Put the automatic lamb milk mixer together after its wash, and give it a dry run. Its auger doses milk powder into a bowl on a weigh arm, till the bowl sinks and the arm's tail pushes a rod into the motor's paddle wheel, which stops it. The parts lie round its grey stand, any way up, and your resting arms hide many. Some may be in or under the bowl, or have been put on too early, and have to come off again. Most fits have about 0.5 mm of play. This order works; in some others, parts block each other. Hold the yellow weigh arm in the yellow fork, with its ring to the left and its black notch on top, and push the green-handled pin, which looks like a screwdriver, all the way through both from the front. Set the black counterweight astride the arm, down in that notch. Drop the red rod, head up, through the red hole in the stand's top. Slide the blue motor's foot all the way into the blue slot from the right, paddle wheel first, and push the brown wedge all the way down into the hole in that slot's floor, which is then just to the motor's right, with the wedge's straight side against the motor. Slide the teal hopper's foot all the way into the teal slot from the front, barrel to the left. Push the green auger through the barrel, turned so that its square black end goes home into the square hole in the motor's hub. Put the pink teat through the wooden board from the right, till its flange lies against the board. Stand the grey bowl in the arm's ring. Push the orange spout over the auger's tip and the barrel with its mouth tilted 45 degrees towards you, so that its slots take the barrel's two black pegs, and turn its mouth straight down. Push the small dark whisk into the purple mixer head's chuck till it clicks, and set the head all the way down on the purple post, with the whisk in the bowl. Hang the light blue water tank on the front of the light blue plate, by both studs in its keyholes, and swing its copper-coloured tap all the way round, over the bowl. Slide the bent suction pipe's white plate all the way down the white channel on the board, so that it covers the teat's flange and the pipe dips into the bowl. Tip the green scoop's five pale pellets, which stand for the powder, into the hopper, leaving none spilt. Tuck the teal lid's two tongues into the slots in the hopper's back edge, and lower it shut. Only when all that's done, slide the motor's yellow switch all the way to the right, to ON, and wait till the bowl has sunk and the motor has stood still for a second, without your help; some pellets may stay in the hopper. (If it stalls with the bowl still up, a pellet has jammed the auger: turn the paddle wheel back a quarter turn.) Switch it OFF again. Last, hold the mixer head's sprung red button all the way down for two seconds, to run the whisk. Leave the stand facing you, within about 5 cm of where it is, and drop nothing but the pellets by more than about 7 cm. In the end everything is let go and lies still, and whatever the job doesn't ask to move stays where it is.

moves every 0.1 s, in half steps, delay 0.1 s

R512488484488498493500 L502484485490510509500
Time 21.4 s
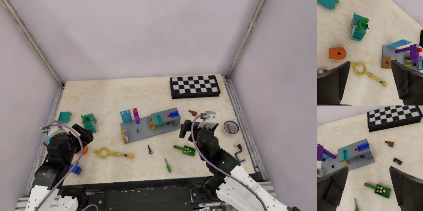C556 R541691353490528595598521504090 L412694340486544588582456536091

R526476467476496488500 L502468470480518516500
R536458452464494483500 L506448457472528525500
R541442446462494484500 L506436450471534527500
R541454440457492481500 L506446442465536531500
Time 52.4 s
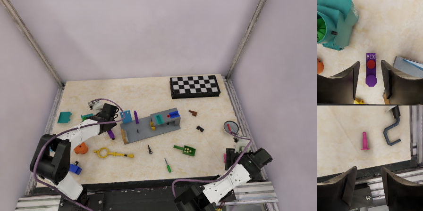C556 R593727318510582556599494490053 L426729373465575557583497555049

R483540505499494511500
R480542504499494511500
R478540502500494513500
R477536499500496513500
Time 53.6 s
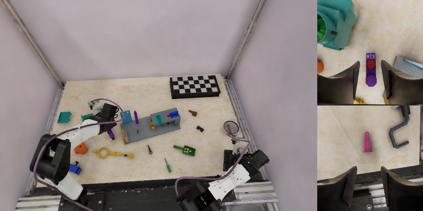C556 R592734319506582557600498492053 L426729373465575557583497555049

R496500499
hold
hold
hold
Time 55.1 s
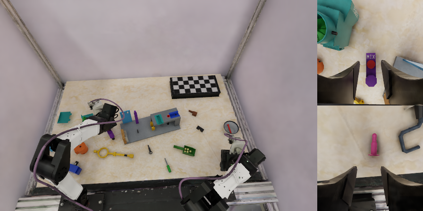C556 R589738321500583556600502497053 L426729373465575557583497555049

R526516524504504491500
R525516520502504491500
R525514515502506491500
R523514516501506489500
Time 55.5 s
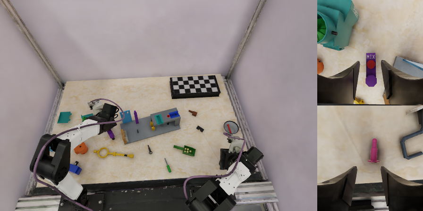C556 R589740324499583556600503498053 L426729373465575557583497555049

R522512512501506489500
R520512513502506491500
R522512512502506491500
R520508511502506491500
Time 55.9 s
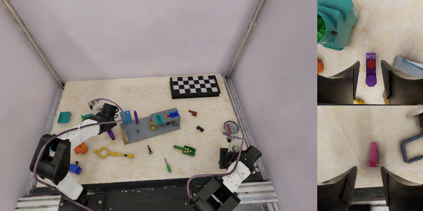C556 R589743325499582557600502498053 L426729373465575557583497555049

R519504507502506491500
R518500505502506491500
R520500503502506491500
R518498503502506491500
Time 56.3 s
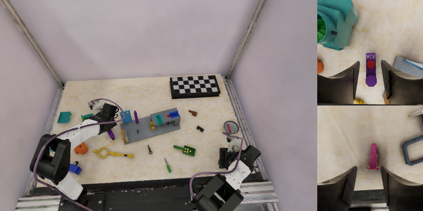C556 R589744326499583556600503498053 L426729373465575557583497555049

R517500501502506491500
R515500502500504494500
R511498501500502494500
R507498502
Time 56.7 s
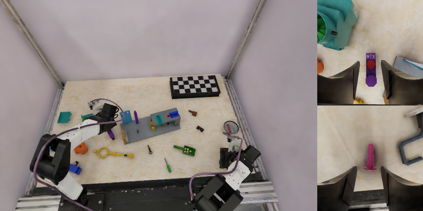C556 R591744326502583556600500496053 L426729373465575557583497555049

hold
hold
hold
hold
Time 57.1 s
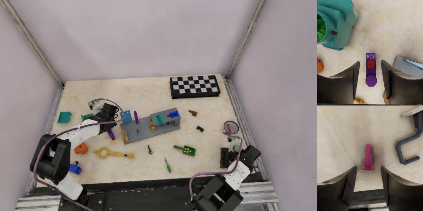C556 R592744326504583556600499495053 L426729373465575557583497555049

R498500501501500502460
R500500500501500502460
R500500500501500502460
R500500500501500502477
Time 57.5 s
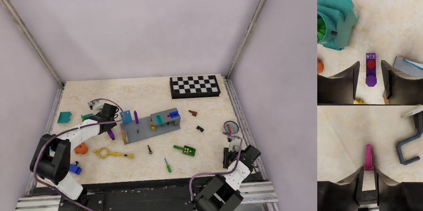C556 R592744326504583556600499496024 L426729373465575557583497555049

R498500501501500502477
R498498501501500502477
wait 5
R498474501 L497484490508506498500
R500450500 L495466483515510494500
R498438501500492500490 L492448471524516491500
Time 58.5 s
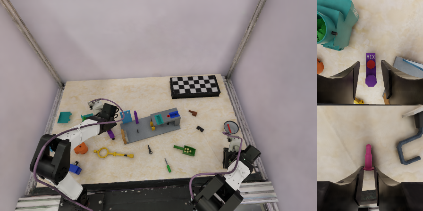C556 R591743326503583556600500496024 L426729373465574557584497555049

R499436502504484499490 L492430465530522487500
R485450498502472501490 L497418468537528483500
R471464494499464504490 L499416469538532481500
R451466498499454504490 L503420466539536482500
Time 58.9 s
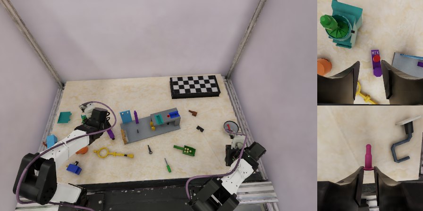C556 R591735327500582557600499502024 L422719367473566570586485549049

R438464503502448506490 L506422463537538483500
R421464507504444505490 L510424464537540483500
R407468509504442505490 L512426463535542484500
R423472506503456503490 L517450472526536488500
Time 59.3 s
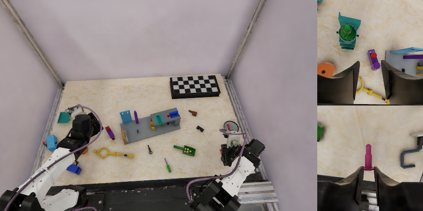C556 R584731328484582556597502524024 L419706362486553584589469534049

R423474506503462503490 L522458475524536491500
R423476508503466503490 L524462474522536491500
R419476509504466505490 L519464472522534491500
R417480510502470506490 L517454472526532490500
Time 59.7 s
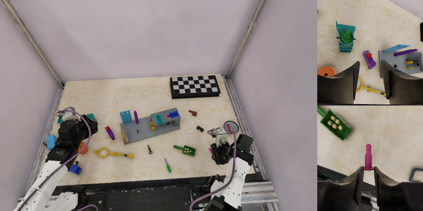C556 R571728330470580552588502547024 L417698358497542591589461521049

R420482511501474504490 L521452471526534490500
R417482516502474501490 L523456470526536490500
R447484518504486499490 L525472478519532492500
R453484524506492498490 L530486487513528496500
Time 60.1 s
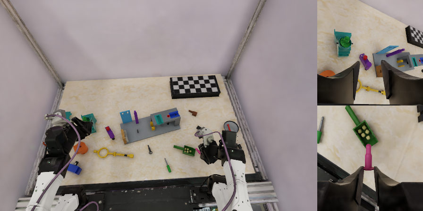C556 R555726330456579543575506566024 L415689354505530595588454510049

R449484532508492498490 L534500494506524498500
R429484535510484497490 L529506498504518501500
R445484533510488497490 L522508498502514501500
R447480540512492499490 L520508498502514501500
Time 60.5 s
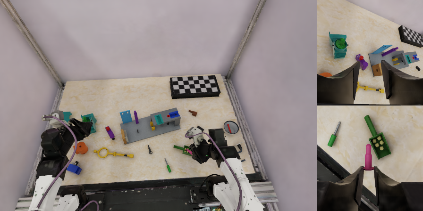C556 R545727330450579536566508575024 L417687353511527596588452503049

R441478548516492499490 L516506497502512501500
R423476550517484501490 L512500499504508501500
R436478544517488501490 L508496500
R437478550518490503490 L502496501
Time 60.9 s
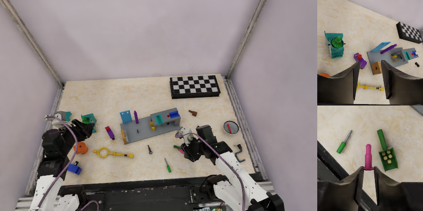C556 R535727331446579529557509582024 L419688352516526595588453498049

R432476551518488503490
R411472553520480505490
R427474549518484505490
R429478548518486505490
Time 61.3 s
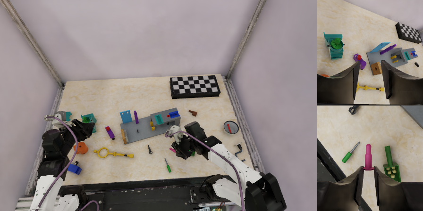C556 R524728334443579523547509588024 L419688353517525595588453497049

R425474549519484507490
R406476550519478507490
R423478543517482508490
R423478543517480509490
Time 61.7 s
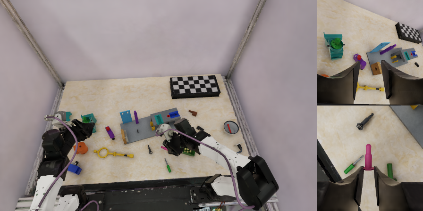C556 R514728337440578517538509592024 L419688353517525595588453497049

R419478543517476509490
R398478544518466511490
R416478535516472512490
R418480534516470512490
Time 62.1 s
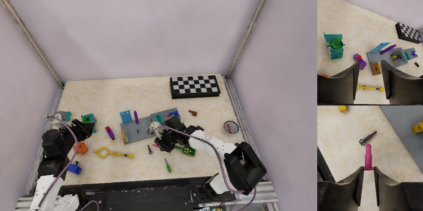C556 R503729342438578512528508596024 L419688353517525595588453497049

R416480535516466512490
R407482538516462512490
R401488537514456513490
R404490536514450513490
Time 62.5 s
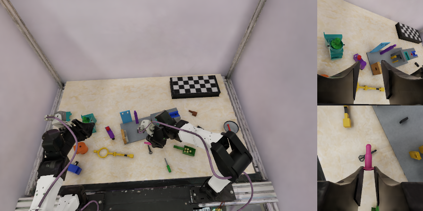C556 R492729346435576505514506599024 L419688353517525595588453497049

R423486529512458511490
R435490527511456509490
R447496520509456508490
R452498522508452506490
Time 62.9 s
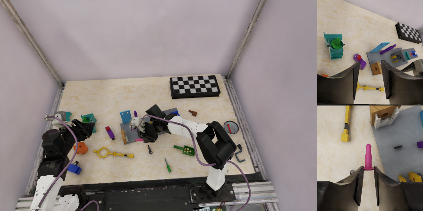C556 R481729353432573495495503600024 L419688353517525595588453497049

R463504521506452507490
R476506524506462505490
R483508528503470503490
R487508535503480503490
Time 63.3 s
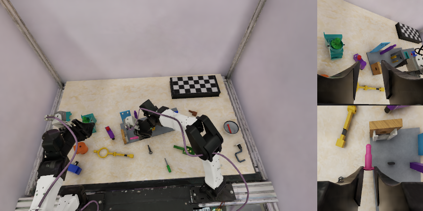C556 R473731357432572483476500597024 L419688353517525595588453497049

R488508537501488504490
R491504526501492502490
R489502520499494504490
R488498516500494506490
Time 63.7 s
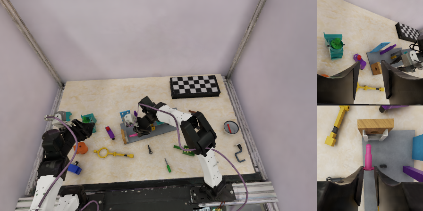C556 R471734362433572480471500596024 L419688353517525595588453497049

R488498516500496506490
R489498514498496509490
R488498510498496513490
R488498508497496518490
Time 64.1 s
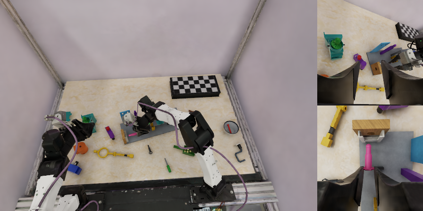C556 R470735364432571479470501595024 L419688353517525595588453497049

R484496509498498521490
R485500506498498521490
R488508501495498520490
R491510498496498514490
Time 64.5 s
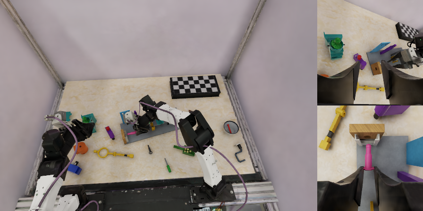C556 R468735365427565478470498595024 L419688353517525595588453497049

R493508498496498509490
R498506499496498507490
R501504496497500505490
R503506495
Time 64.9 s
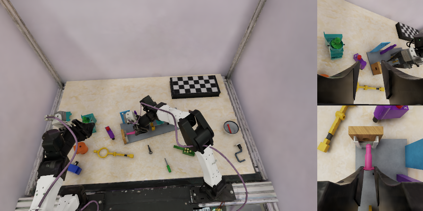C556 R467735365425562477469497595024 L419688353517525595588453497049

R503508495
R503502497
hold
hold
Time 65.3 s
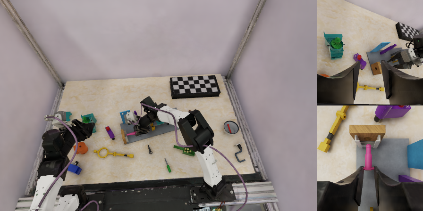C556 R467736365424561477469498595024 L419688353517525595588453497049

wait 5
R497498497500498500490
R494498493
R491496492500496500490
R492496494
R492496494
R490496495
R486496494
R481496493
R481496493
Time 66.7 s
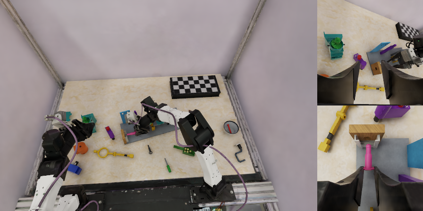C556 R467736365424560477470499595024 L419688353517525595588453497049

R482496495
R484496496
R487496500
R488496501
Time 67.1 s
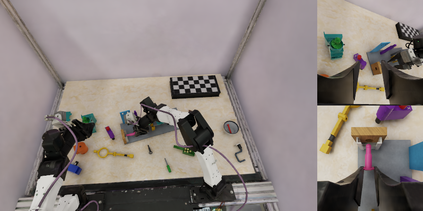C556 R467736363424560476469499595024 L419688353517525595588453497049

R490498503
R495500504
hold
hold
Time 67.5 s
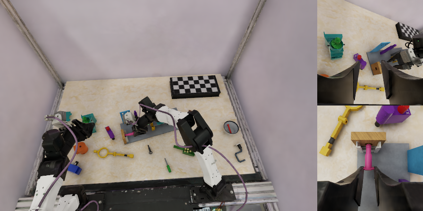C556 R465736364424560475468498595024 L419688353517525595588453497049

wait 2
R498500501
R496500499
R491500498
R491502498
R491502498
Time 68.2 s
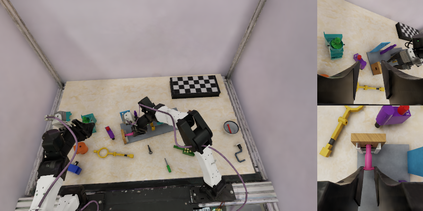C556 R464736363424560475468499595024 L419688353517525595588453497049

R492498500
R492496500
R492494500
R492494500
